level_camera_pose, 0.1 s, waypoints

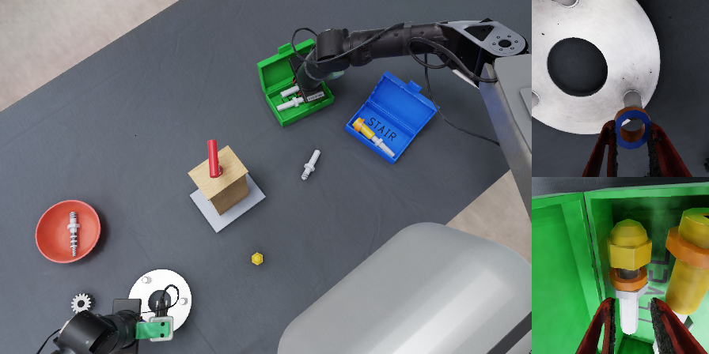R 75 883 481, -21 96 18, 39 26 -89, 22. L -264 866 -67, 1 100 0, 1 0 -100, 24. Camera 919, 0 96 28, 100 0 0
R519721370479596518539526411022 L434716233501600500501500400024

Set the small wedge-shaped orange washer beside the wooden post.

R519722369479596516539523411021 L434716233500600500501500400011
